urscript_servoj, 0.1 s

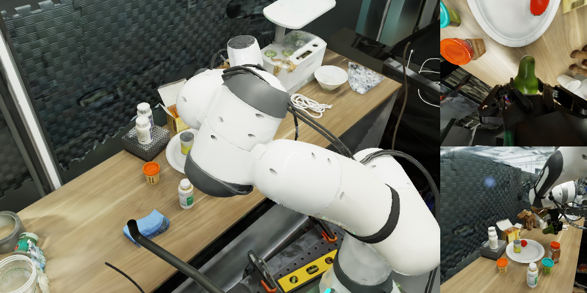R joints 65 57 -74 -128 59 132 76, 526 -133 102, 1 -24 -97, 85 -50 14, 57. Camera -209 529 995, 58 -41 -71, -58 -82 0
servoj([1.1320, 0.9985, -1.2948, -2.2265, 1.0235, 2.3054, 1.3329])
rq_move(78)

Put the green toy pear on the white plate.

servoj([1.2068, 1.0056, -1.3200, -2.2125, 0.9803, 2.2476, 1.4452])
rq_move(203)
